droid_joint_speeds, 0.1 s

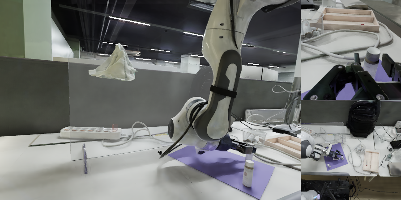R joints -12 46 8 -120 -83 97 -17, 426 -282 65, -20 -95 -23, -98 19 4, 42. Camera 47 317 297, 92 -39 -10, -38 -92 5

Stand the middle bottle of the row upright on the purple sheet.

[-0.27, -0.77, 0.01, -0.35, 0.01, 0.59, -0.59, 0.71]
